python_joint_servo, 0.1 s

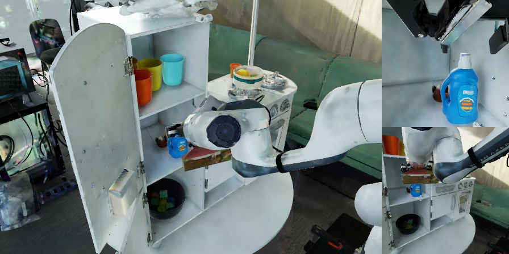R joints -44 -29 70 -129 -45 151 89, 577 247 61, 82 -32 -48, -36 -93 1, 60. Camera -59 755 589, 64 -54 -54, -65 -76 0
arm.servo_j([-0.764, -0.511, 1.229, -2.257, -0.788, 2.640, 1.554])
arm.gripper.move(0.060)

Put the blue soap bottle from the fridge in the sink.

arm.servo_j([-0.879, -0.531, 1.302, -2.250, -0.849, 2.703, 1.625])
